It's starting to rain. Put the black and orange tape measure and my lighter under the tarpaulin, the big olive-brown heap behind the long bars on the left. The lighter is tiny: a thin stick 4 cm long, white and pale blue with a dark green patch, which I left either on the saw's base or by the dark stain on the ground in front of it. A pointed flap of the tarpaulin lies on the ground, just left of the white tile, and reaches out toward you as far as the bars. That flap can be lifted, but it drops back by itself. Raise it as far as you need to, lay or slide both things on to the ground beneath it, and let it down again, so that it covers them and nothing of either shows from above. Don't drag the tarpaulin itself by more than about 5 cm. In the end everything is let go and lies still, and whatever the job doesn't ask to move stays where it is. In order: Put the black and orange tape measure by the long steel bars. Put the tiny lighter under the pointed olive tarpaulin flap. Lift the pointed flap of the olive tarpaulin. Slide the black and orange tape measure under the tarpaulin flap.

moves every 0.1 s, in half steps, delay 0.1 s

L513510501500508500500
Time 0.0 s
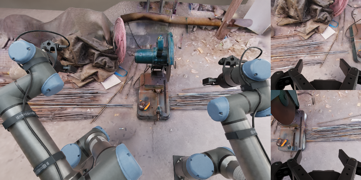C556 R610657367504590544600498493087 L414652381503588548600500495087

L527522504499514501500
L562550507497534503500
L588570509497546506500
L612590513497560506500
L619594514497562506500
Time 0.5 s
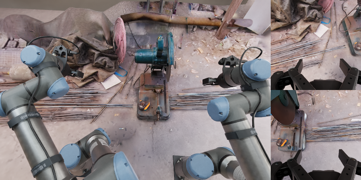C556 R610657367504590544600498493087 L426661382511589545596502473087

L623598512494566506500
L622598511496566507500
L622598511496566507500
L621598512496566507500
L623598512494566506500
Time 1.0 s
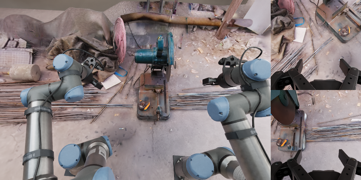C556 R610657367504590544600498493087 L453682385526591533571505430087

L621598512496566507500
L622600511496564507500
L622600511496566507500
L622600511494566506500
L621596512496566507500
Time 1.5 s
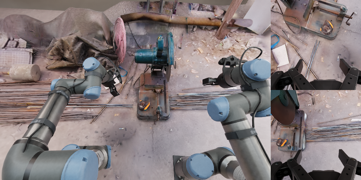C556 R610657367504590544600498493087 L481705387533593514527504404087

L618598513497560506500
L615602513497556506500
L605610511497544503500
L601614510497534503500
L581604508499518501500
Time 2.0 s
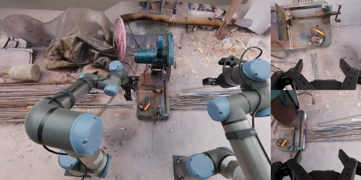C556 R610657367504590544600498493087 L506728390532595497484502401087

L567590508499510501500
L540562505
L527544504
L511518503
L504510501
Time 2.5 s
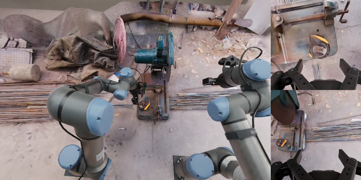C556 R610657367504590544600498493087 L518744391531595494477501403087

hold
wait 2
L506516500
L513532498
L525558494
L531572491
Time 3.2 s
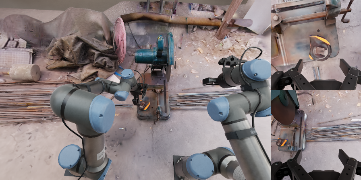C556 R610657367504590544600498493087 L519748391531595494477502403087

L527568492501498501500
L520552494
L513534495
L511530497
L506518497497500500460
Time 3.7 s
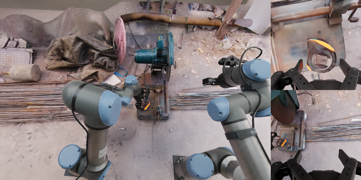C556 R610657367504590544600498493087 L524760390531595495478502402087

L501510499497500500460
L500500500500500500460
L500500503500500500460
L501500501500500500460
L500500500500500500460
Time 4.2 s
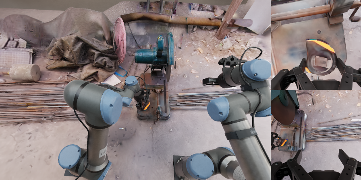C556 R610657367504590544600498493087 L525761390531595494478501402075

hold
hold
hold
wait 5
L497482500
L493466499
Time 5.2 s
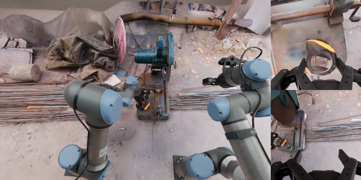C556 R610657367504590544600498493087 L525761390531595495478502402075

L469428498
L445408497
L401422486500496503490
L373458476
L348488469500494506490
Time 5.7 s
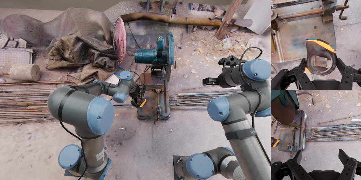C556 R610657367504590544600498493087 L512747388530595495479501402075

L346496470502496504490
L345500469500494506490
L345500469500494503490
L345500469500494503490
L345500469502494504490
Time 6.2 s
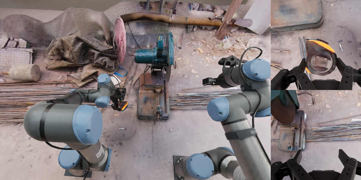C556 R610657367504590544600498493087 L477747380526596496483500401075

L346502467500494506490
L348504466500494506490
L348508463500494503490
L348510463500494503490
L348514457500494503490
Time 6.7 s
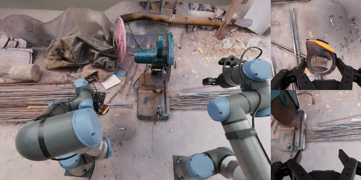C556 R610657367504590544600498493087 L443748372523597497488500401075

L349518456500494503490
L350524451501494501490
L352526453501494501490
L354530450501494501490
L356532446500494500490
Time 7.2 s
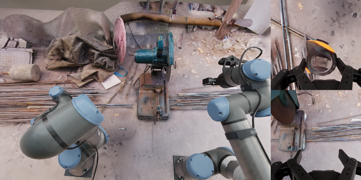C556 R610657367504590544600498493087 L409753362521598498492500400075

L357536444500494500490
L358538443500494500490
L356538446500494500490
L356538443500494500490
L369548450500494500490
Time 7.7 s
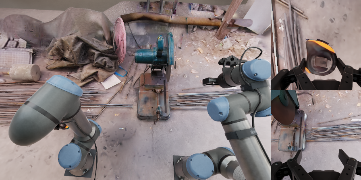C556 R610657367504590544600498493087 L377761349521598499497500400075

L384558453
L420574468
L443584479
L473574491
L481556493
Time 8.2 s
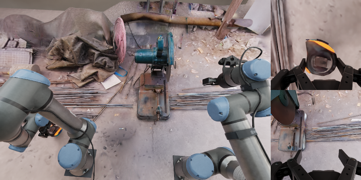C556 R610657367504590544600498493087 L356776341521598499499499400075

L491534497
L494528500
L496514502
L499506501
L499500501501498501514
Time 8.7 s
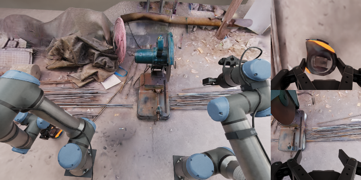C556 R610657367504590544600498493087 L355783340521598499499499400075

L499500501501498501512
L499500501500498500512
L499500501500500500509
hold
hold
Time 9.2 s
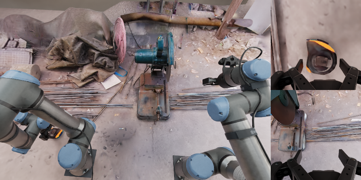C556 R610657367504590544600498493087 L355783340521598500500500400087

hold
hold
L503482500
L504464501
L520422505
L534396508
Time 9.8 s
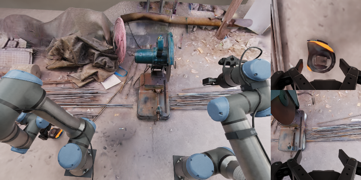C556 R610657367504590544600498493087 L356779340521598500500500400087

L580402521502498504492
L615430532502496507492
L648458541500494508485
L648464541499494510492
L652472540499494510485
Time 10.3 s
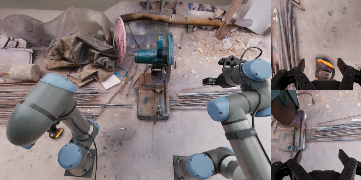C556 R610657367504590544600498493087 L377762346517599500502500400075

L652472540500496508492
L655478534500496508485
L656482530500496508492
L660490520500494508485
L659494516500494508492
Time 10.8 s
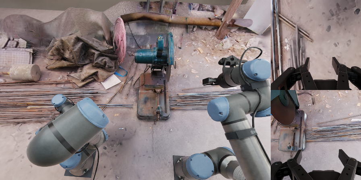C556 R610657367504590544600498493087 L413757354510599501506500400056

L660502506500494508484
L660508500499496507491
L660514492499496507484
L658516490499496507492
L654526489500496508485
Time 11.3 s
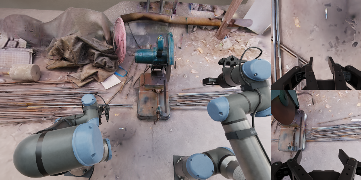C556 R610657367504590544600498493087 L449758354505600500510500401036

L652534488499496507491
L624550488499496504489
L599560489
L556554493
L538538495
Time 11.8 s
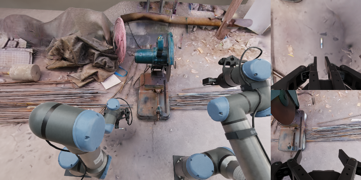C556 R610657367504590544600498493087 L477768351501600500513499401021

L514516500
L507506501
hold
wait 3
L501512501
L504524498
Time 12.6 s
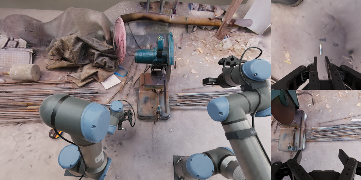C556 R610657367504590544600498493087 L480772351501600500513500401021

L506546497501498501500
L508556494
L506552494
L504536496
L501516499
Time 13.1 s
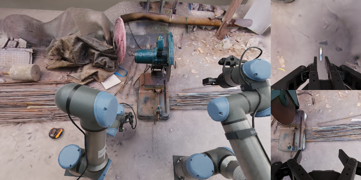C556 R610657367504590544600498493087 L482781351500600500514500401021

L501506499
hold
hold
L500508500
L500516500
L500520500
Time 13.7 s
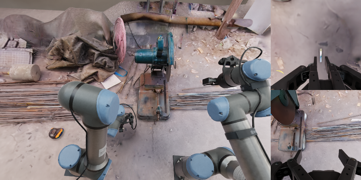C556 R610657367504590544600498493087 L482783351500600500514500401021

L499520499
L500516500
L500514500
L500510500
L500508500
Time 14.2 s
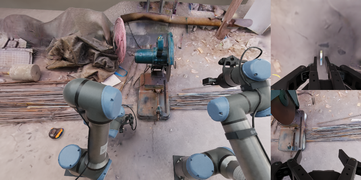C556 R610657367504590544600498493087 L482787351500600500514500401021

L500506500
L500504500
L500504500499498501479
L500502500499498501479
L499502499499500501480
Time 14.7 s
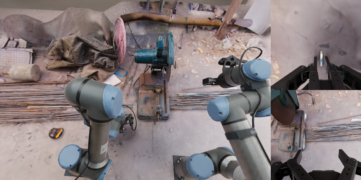C556 R610657367504590544600498493087 L482788351500600500515500401013

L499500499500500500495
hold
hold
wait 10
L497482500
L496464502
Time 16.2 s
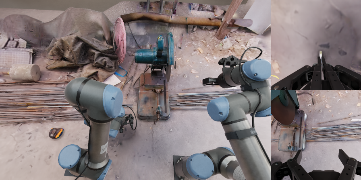C556 R610657367504590544600498493087 L482788351500600500515500401004

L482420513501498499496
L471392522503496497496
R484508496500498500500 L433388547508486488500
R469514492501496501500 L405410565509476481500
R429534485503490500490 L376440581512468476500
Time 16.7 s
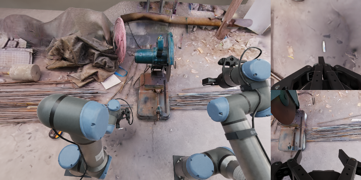C556 R608658366504590544600499494087 L474769355503600502520501402000

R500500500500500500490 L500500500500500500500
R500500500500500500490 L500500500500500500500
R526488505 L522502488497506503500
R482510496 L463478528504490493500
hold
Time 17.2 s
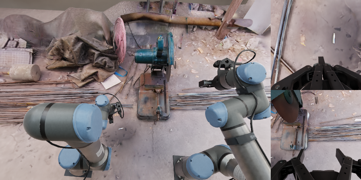C556 R605659366503589545600499496077 L465765360509600504528502404000

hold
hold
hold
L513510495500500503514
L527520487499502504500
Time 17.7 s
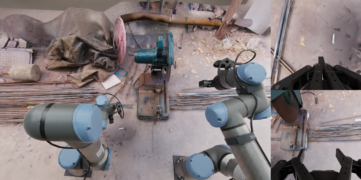C556 R605659366503589545600499496077 L466765360509600505528502404000

L557544466496504510515
L577560454493504513500
L575576453493504513506
L559578465495502509505
L531564479
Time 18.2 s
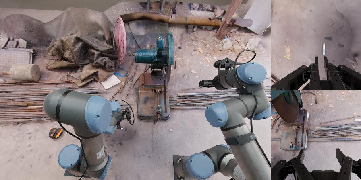C556 R605659366503589545600499496077 L478777352501600501525500403017

L518546490
L504522498
L501510499
L501500501
hold
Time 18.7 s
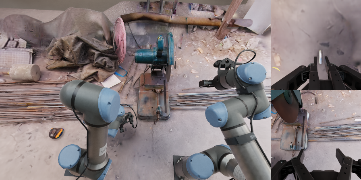C556 R605659366503589545600499496077 L482784350500600500525500403020

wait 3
L499506501
L499514501
L497518500
L499516499
L499512499
L499510499
L500508500
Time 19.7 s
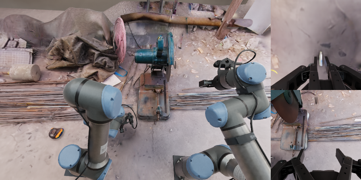C556 R605659366503589545600499496077 L482787351500600500525500403020

L500506500
hold
hold
L500502500
L500504500
hold
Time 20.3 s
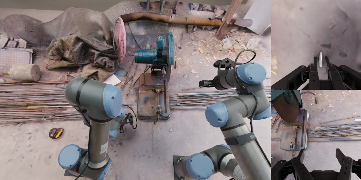C556 R605659366503589545600499496077 L482788351500600500525500403020

hold
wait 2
L500502500
hold
L500502500500500500480
L500500500500500500480
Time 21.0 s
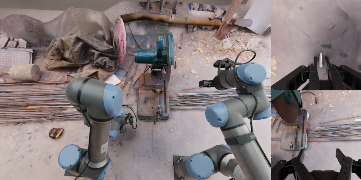C556 R605659366503589545600499496077 L482789351500600500525500403020

L500500500500500500480
L499500499500500500493
L500498497500500500493
L500500497500500500493
L500496497
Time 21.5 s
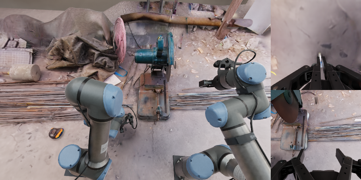C556 R605659366503589545600499496077 L482788351500600500525500403007

hold
hold
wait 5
L500500500500500500514
L500500500500500500509
L500500500500500500509
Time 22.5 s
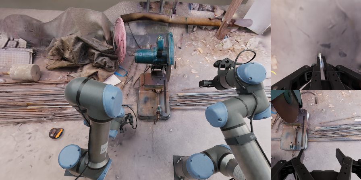C556 R605659366503589545600499496077 L482788350500600500525500403012

hold
hold
hold
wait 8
L499502501500492500500
L497504503500484500500
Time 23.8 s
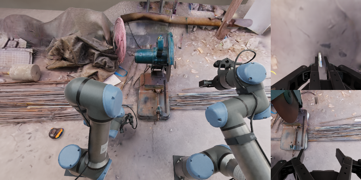C556 R605659366503589545600499496077 L482788350500600500525500403016

L497504503500484500484
L499502501500492500484
L499500501500500500484
L499498499499500501492
L499498499499500501495
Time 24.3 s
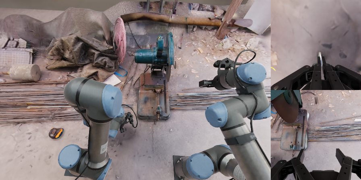C556 R605659366503589545600499496077 L481787351500600500532500405002

hold
L499496499
L500500500
hold
hold
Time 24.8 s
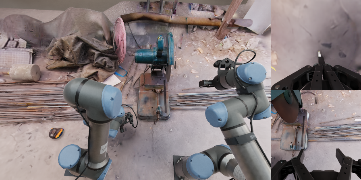C556 R605659366503589545600499496077 L481787350500600500532500405000

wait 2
L500498500500500500518
L500496500500500500518
L500498500500500500517
L500500500500500500505
hold
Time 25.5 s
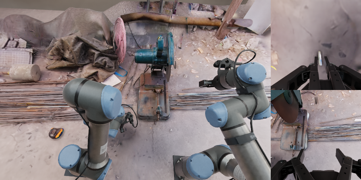C556 R605659366503589545600499496077 L481787351500600500532500405018

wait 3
L499502501500490500500
L499502504500480500500
L499504504500482500500
L500506503500492500500
L500508500
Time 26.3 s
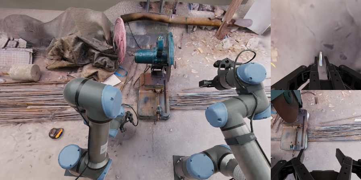C556 R605659366503589545600499496077 L481787351500600500540500408018

L500508500
L500506500
hold
L500502500
L500502500
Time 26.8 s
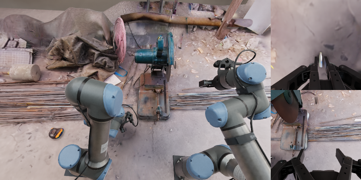C556 R605659366503589545600499496077 L481789351500600500540500408018

L500504500
hold
hold
L500500500
L500500500
hold
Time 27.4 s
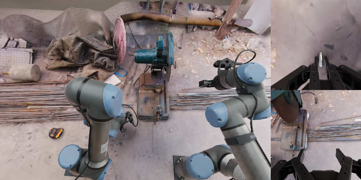C556 R605659366503589545600499496077 L481789351500600500540500408017

hold
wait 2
L494498497
L489498495
L490498496
L496498499
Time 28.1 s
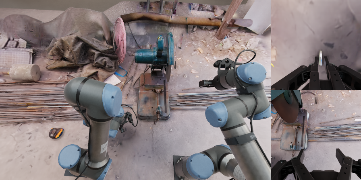C556 R605659366503589545600499496077 L480788350500600500540500408017

hold
hold
hold
hold
L500500500500500500482
L500500500500500500482
